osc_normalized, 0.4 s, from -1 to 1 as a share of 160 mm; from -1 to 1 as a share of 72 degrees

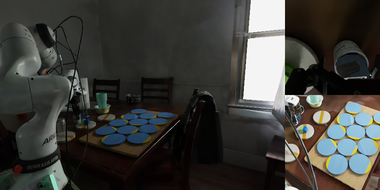R 369 553 32, -1 0 -100, 24 97 -1, 87. Camera -123 -622 437, 69 69 -21, 70 -71 -4

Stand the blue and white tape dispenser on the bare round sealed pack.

[0.002, 0.000, -0.002, 0.000, 0.000, 0.000, -0.95]
